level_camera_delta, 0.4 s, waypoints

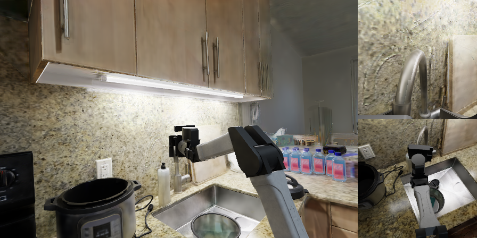R -7 156 875, -26 -6 96, 97 0 26, 74. Camera 576, 0 -1 100, 100 4 0

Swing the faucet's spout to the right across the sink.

R576500511505495501501
